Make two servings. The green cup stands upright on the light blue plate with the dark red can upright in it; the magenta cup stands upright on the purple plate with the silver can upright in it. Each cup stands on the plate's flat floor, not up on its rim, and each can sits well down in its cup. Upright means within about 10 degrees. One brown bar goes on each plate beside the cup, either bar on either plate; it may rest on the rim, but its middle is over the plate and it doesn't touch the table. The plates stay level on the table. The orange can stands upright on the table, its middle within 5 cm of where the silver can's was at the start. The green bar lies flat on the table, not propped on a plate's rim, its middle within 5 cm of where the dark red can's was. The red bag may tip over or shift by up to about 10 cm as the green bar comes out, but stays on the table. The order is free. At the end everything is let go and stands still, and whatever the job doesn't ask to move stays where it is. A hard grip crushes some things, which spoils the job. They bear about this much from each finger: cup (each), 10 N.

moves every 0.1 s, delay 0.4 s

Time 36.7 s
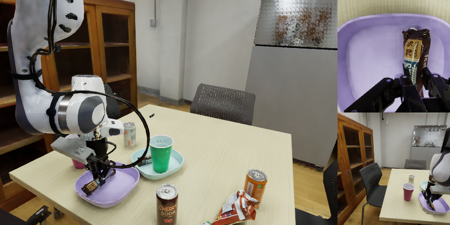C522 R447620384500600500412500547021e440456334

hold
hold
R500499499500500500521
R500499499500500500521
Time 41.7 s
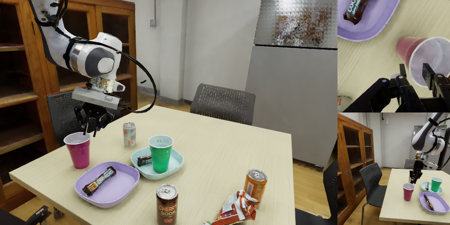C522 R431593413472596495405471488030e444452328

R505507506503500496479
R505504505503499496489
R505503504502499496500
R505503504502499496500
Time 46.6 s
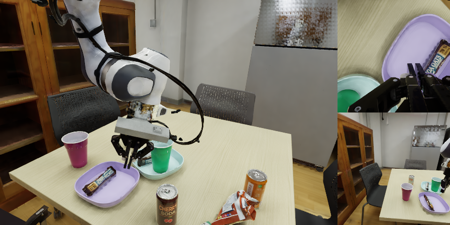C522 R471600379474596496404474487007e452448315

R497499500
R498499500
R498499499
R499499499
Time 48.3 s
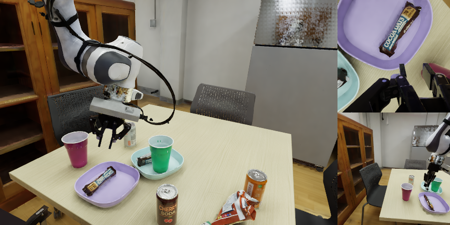C522 R445592401471596497405471486030e445448319

R480504520
R489514513
R497515507498500498500
R501513505
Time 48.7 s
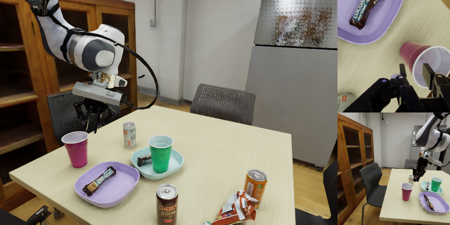C522 R432585411471596498405471487030e441448321

R503508505499500497500
R504505504500500496500
R504503504500501496500
R504503503500501496500
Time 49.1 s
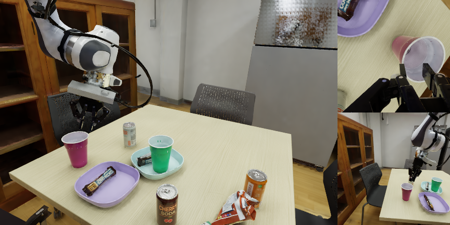C522 R428587414470595496406469487030e441449324

R503503503500501497500
R501503503
R501502502
R501502502
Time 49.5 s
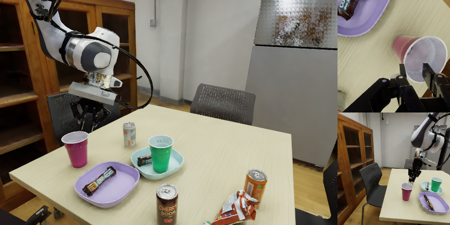C522 R428588415470595496405470487030e442450325

hold
hold
hold
hold
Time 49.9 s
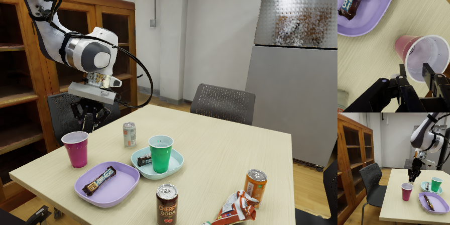C522 R428588415472596496405472488030e441450326

hold
R498509500
R496519500
R495529499
R494537499
R495535499
R495530499
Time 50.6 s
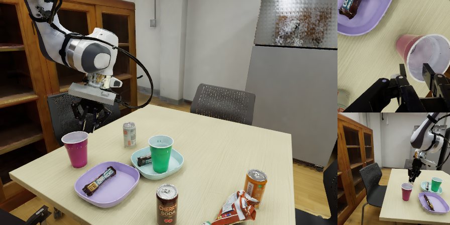C522 R428590416473596497405472488030e442452327

R497518500500500500477
R499508501500500500477
R500501502500500500479
R501498501500500500489
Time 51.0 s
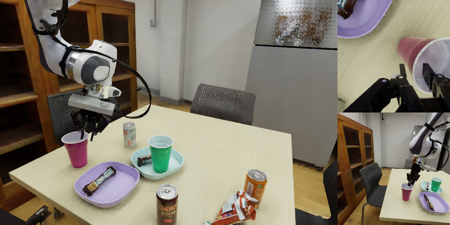C522 R427598415473596496405472488030e443455331

hold
hold
hold
hold
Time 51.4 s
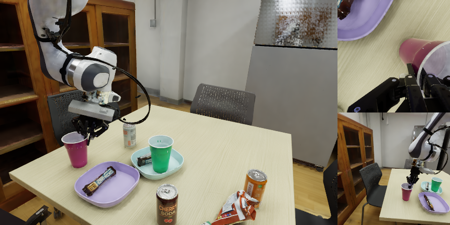C522 R426602415472596496405472487008e444457334

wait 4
R496496498
R492493497
R488490496
R485487495
R484481494
R485476492
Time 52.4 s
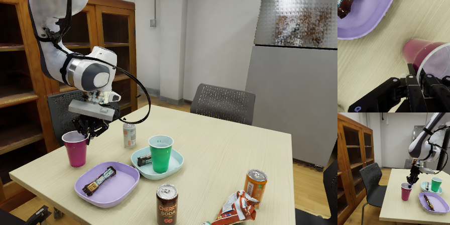C522 R426602416472596497405472487007e444457334

R488474490
R491473489
R493480488
R494487488
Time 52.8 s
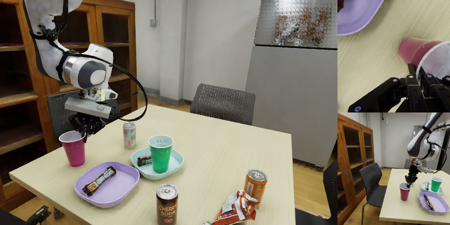C522 R423599417473596497405473487007e442456333

R495493488
R495496489
R495496490
R496496492
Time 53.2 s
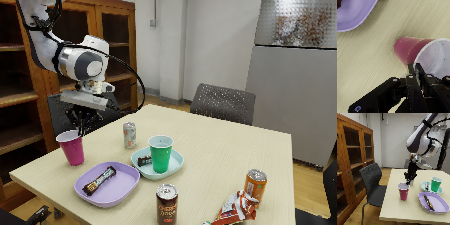C522 R422594417474596497405473486007e441453330

R497496495
R499497497
R501498499
hold
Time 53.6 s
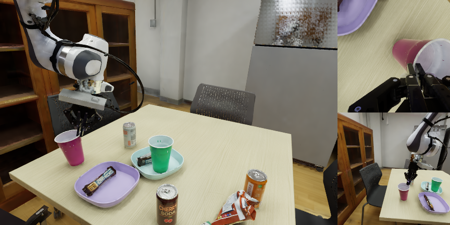C522 R421593415473596496405473487007e440452329

hold
hold
hold
R499501501
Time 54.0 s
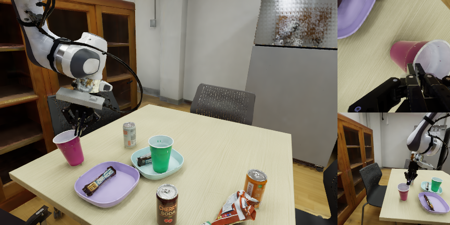C522 R420592414473596496405472488007e440451328

R499502501
R499502501
R500502501
hold
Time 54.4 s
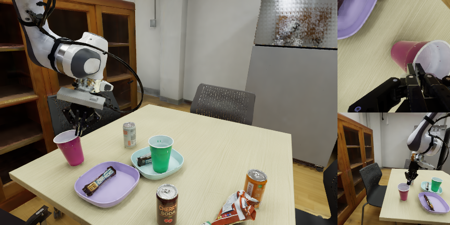C522 R420592414472596496405472488007e440451328

R501505502
R502509503
R503512504500500503500
R505515507500500504500
R507516510500500508508
R508516514499500510508
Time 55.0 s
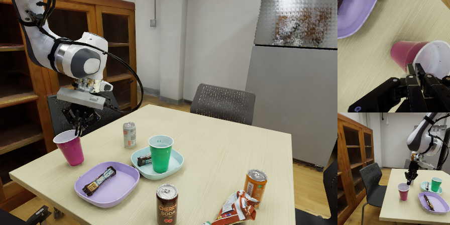C522 R420592414472596496405472487007e440451328

R507514515499501510506
R505512515499500510500
R502508514499500507500
R499505512500500504500
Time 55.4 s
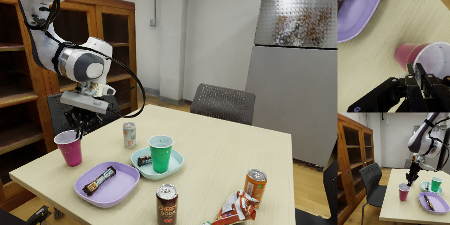C522 R422595413467594495406467487015e443453330

R498503510
R497501508
R498501507
R499501507
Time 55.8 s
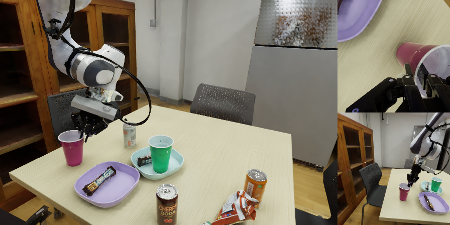C522 R424598415461592494409460488015e447457332

R500501506
R500502504
R500502502
hold
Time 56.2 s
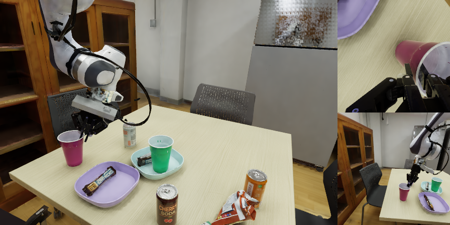C522 R423598416460592495409460488015e448457333

hold
hold
hold
hold
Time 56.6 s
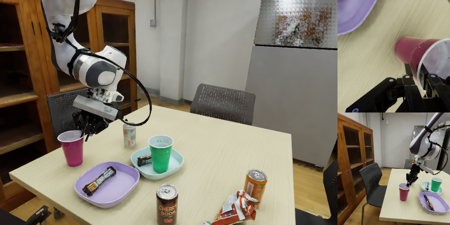C522 R423598417460591495409459488015e448458334

R499499499499500501494
R497499498499500502494
R498499499500500502493
hold
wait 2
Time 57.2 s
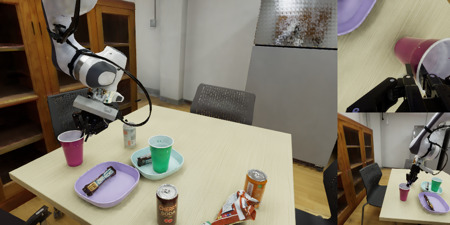C522 R423599417459591494410459488011e448458334

hold
hold
hold
hold
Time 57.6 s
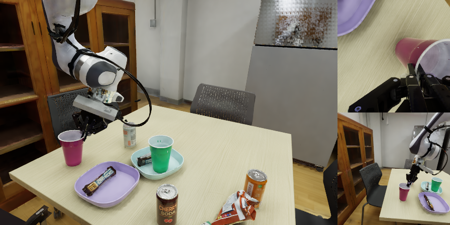C522 R423598417458591494410458488007e448458334

hold
hold
R497499499499500503500
R494497499499500506500
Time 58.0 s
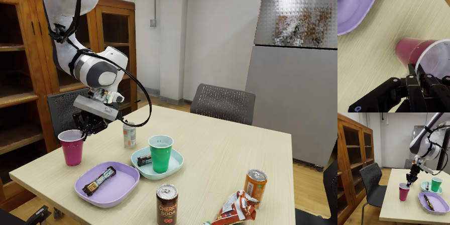C522 R423598417458590494410457488007e449458334

R493495499498500508500
R493494500499500510500
R494489501499500508500
R495484502499500506500
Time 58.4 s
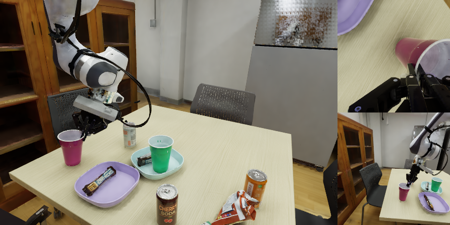C522 R422598416456589494411455488007e450459334

R496481502499500503500
R496478502
R498482500
R500486498
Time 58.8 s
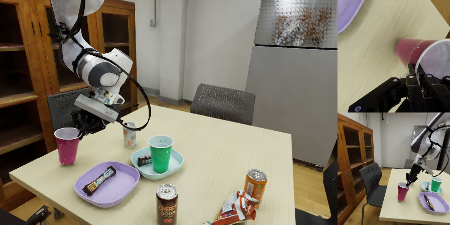C522 R420596416449586493415448489007e451459333

R502491497
R502494497
R502495496
R502496497
